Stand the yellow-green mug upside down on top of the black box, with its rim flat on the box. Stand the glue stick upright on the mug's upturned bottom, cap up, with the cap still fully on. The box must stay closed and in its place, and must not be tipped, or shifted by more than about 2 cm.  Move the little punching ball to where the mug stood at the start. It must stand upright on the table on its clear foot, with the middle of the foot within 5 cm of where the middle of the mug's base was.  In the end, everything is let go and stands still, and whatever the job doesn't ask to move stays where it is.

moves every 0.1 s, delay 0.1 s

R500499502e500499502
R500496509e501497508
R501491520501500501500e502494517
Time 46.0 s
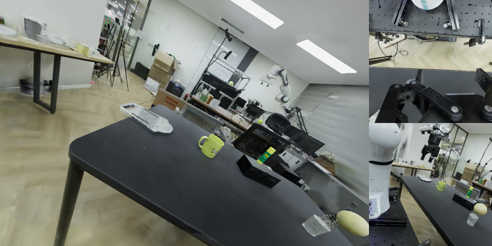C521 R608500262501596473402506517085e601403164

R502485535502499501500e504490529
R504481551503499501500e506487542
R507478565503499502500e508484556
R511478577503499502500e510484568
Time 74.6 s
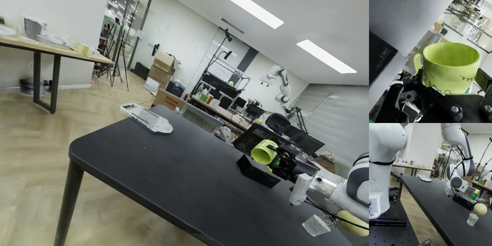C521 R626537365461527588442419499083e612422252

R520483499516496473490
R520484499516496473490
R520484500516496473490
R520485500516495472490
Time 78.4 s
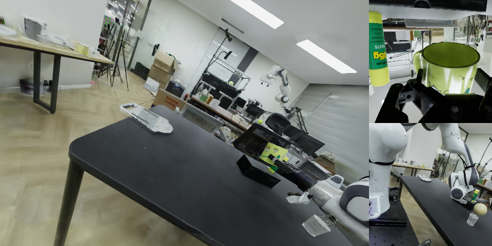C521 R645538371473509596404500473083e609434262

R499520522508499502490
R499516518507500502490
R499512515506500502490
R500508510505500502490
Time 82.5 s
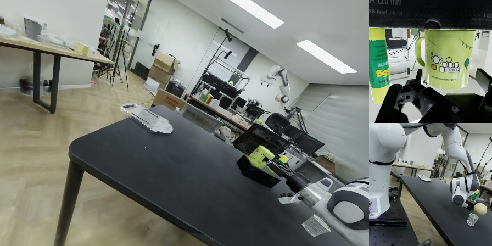C521 R646542373470509595405503469085e613439264

R498451486472503495500e473438452
R499456487472503495500e477450456
R502467488472503495500
R506475490472503495500
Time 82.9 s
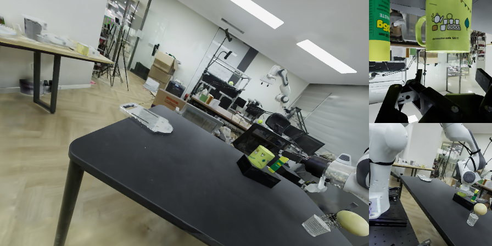C521 R646527373470536589406503467085e607423253

R512482495473503494500
R516486499473503493500
R519491502474503492500
R521494505474503492500
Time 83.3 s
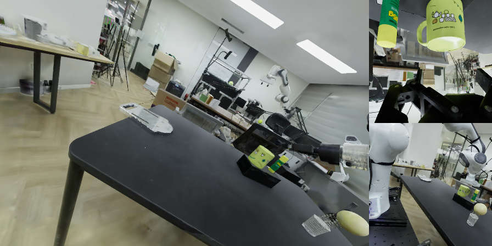C521 R648521371471557577407501464085e605417248

R523498507475503491500
R526503510475503490500
R527509512475503490500
R526513513474502490500
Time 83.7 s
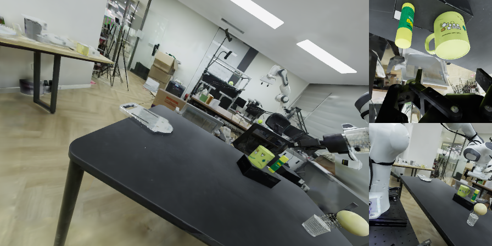C521 R655519371476579556408500461085e604420250

R528516515474502489500
R529518517475501489500
R529517518476501489500
R527516517479501490500
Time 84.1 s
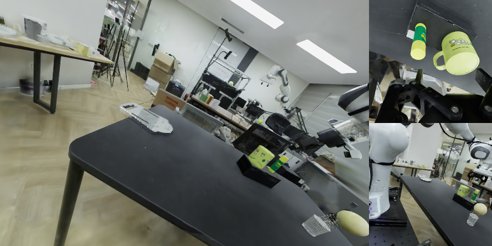C521 R661521372482591536409499458085e603427257

R523513517482501491500
R518511516486501492500
R513508515488502493500
R509505514490502493500
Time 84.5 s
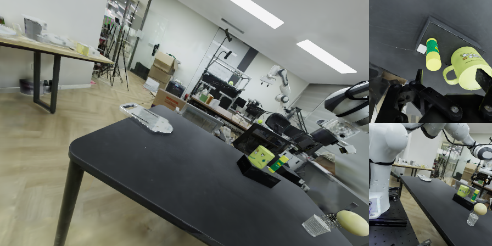C521 R670526374490598517410498456085e609440265

R506503513491502494500
R504503513492502494500
R504503513492502495500
R503503512493502495500
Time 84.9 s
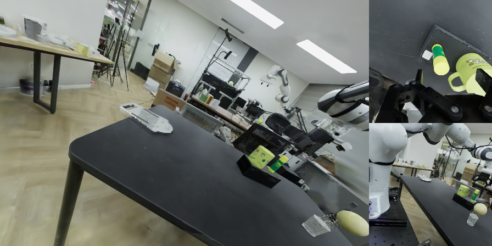C521 R673528375494600508411498455085e613447268

R501502511496502496500
R498502510498502497500
R494500509499502497500
R492499508499503498500
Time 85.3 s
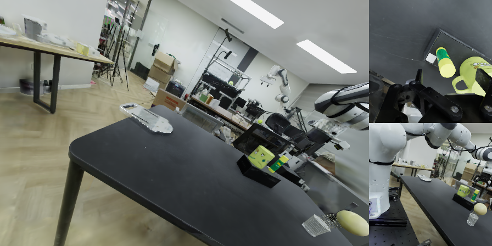C521 R675529376497600504411499454085e616451270

R492498508499503498500
R492498507499503498500
R494499506
R496501504
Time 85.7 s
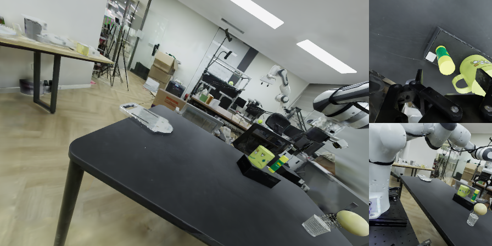C521 R674528377498600503410499456085e617452270

R498501502
hold
hold
hold
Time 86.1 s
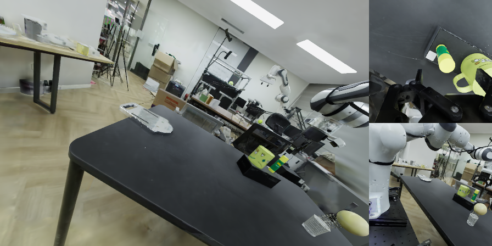C521 R674529378499600502410500457085e616454271

hold
hold
R498499499
R498499499
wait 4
R499511498501500501475
R499521497501500501475
R499520499501500501479
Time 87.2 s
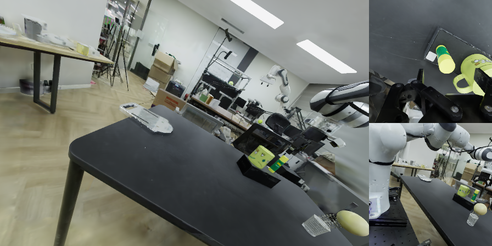C521 R674529377499600502410500457077e616454271

R500524502502499501489
R501525506503499500500
R501526508504498500500
R501521509504498500500
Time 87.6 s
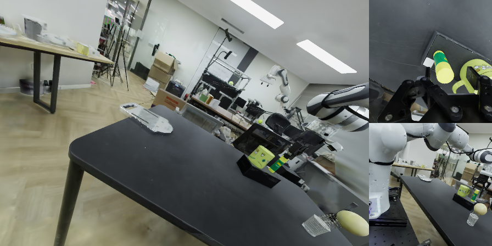C521 R673535375499600500409499458060e615455271

R501519509504498500500
R501516509504498501500
R501516509504498501500
R501515509504498501500
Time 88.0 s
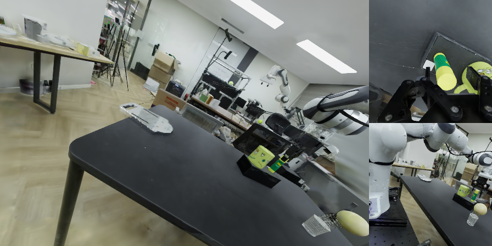C521 R673539375499600499409499458061e614456272

R502516509504498500500
R502516509504498500500
R502516509504498500500
R501513509504498501500
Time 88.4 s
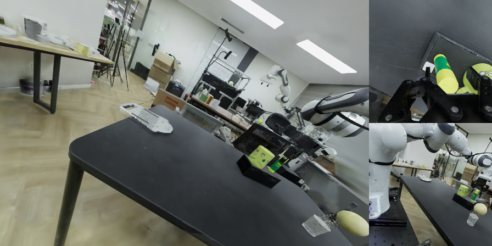C521 R673542375499600499409499458061e614457272

R501510509504498501500
R501507509504498501500
R502506510504498500500
R502506510504498500500
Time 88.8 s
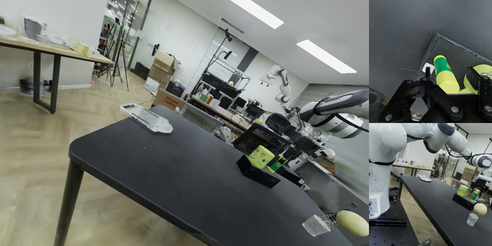C521 R673543375499600500409499458061e614458272

R502506507503498501500
R502504505
R502502503
R502500502
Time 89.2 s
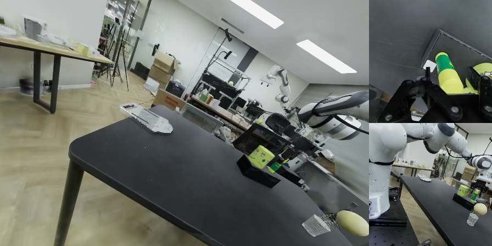C521 R673545377498600502410499457061e614459272

R500498502
R499498502
R499499502
hold
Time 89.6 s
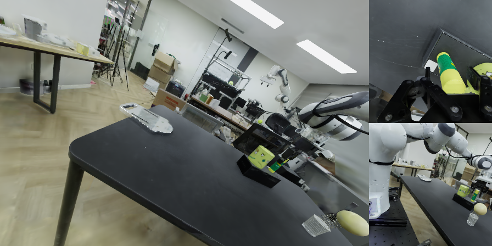C521 R674545377498600503410499456061e615459272

hold
hold
hold
hold
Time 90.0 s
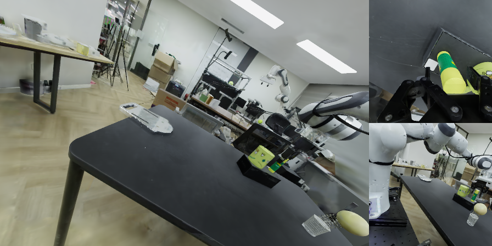C521 R674544377498600503410500456061e615459272

hold
hold
hold
R499498499500501500460
R499498499500501500460
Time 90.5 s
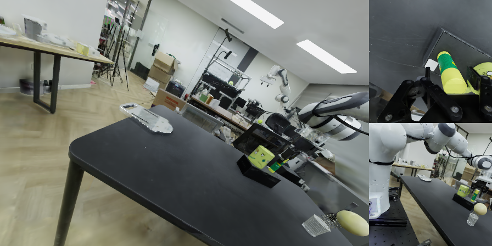C521 R674545378498600503410500456059e615459273

R499498498500501500460
R499497498500501500460
R499497499500501500463
R499496498500501500470
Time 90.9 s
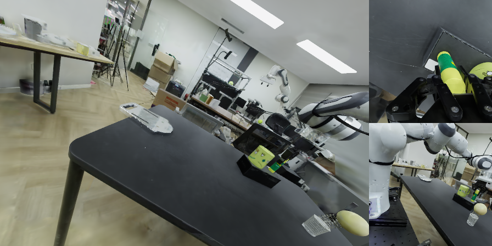C521 R674545378498600503410500456031e615459272

R499483498500501500470
R500470498500501500470
R500449498
R500433497
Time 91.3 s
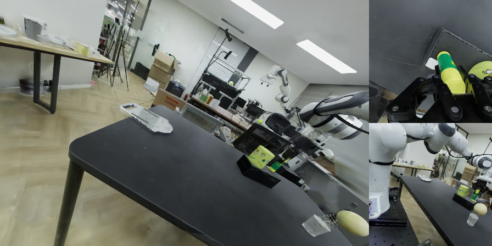C521 R674542378498600503410500456031e616458272

R500421496
R501417495
R488434495
R476454495
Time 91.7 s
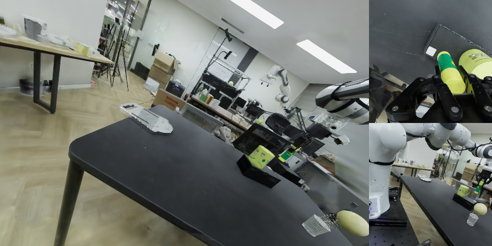C521 R673521379497600505410499456031e617452270

R478476495497501498490
R470492494497501497490
R466500493497501497490
R460504492497501497490
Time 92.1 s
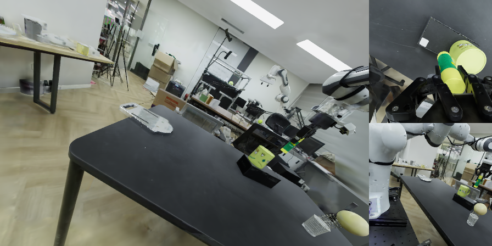C521 R665512380496600505410499456031e614448269

R458504492498501497490
R472501493
R477502493
R482502492
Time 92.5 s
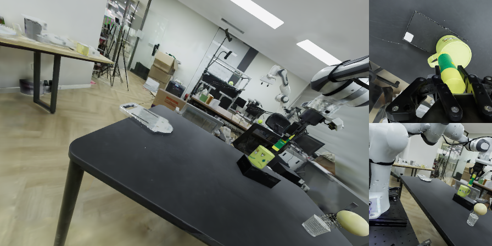C521 R652515380497600502411498455031e606447269

R485502492
R487503493
R489503493
R491503494e487486492
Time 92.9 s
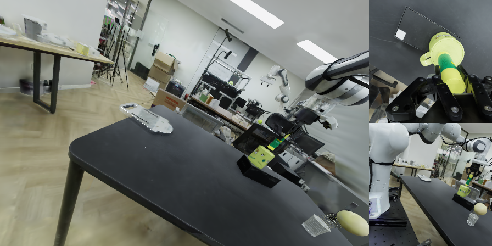C521 R646517380497600502411498455031e602446268

R495501494e490486492
R497501494
R497502494
R497502494
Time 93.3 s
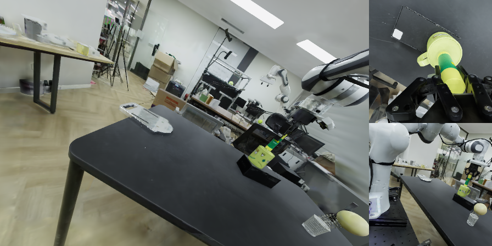C521 R644519380498600502410499456031e600446268

R498504494
R498504495
R499502495
R499500495
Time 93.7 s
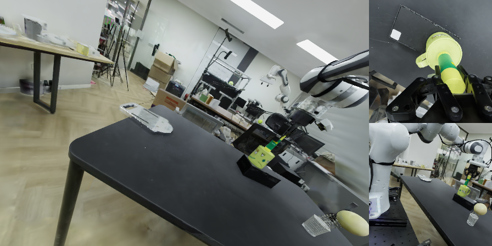C521 R644521380497600502410499456031e599446267

R500499495
R500499495
R500499495
R500499495
R499499495
R499499495
